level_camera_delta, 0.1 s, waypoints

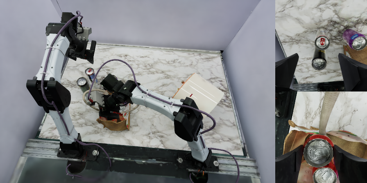R -142 732 278, -64 75 -19, -21 7 98, 66. L -274 630 541, 9 91 41, 98 0 -21, 90. Camera 855, 1 88 48, 100 -2 0

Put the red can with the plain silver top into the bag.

R501501493499498503459 L500500500500500500501
